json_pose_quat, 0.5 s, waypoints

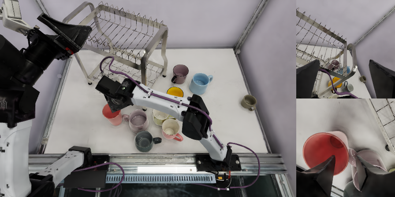R 241 160 138, 42 32 -85, 50 -86 -8, 40. L 267 205 536, 91 -39 10, -37 -72 59, 91. Camera -126 2 848, 50 2 -87, 0 -100 -2
{"right": {"position": [0.241, 0.160, 0.138], "rotation": [0.110, -0.931, -0.239, -0.252], "gripper": 0.040}, "left": {"position": [0.267, 0.205, 0.536], "rotation": [0.369, 0.667, 0.076, 0.643], "gripper": 0.091}}

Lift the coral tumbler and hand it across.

{"right": {"position": [0.246, 0.164, 0.109], "rotation": [0.117, -0.930, -0.236, -0.256]}, "left": {"rotation": [0.369, 0.667, 0.075, 0.643]}}
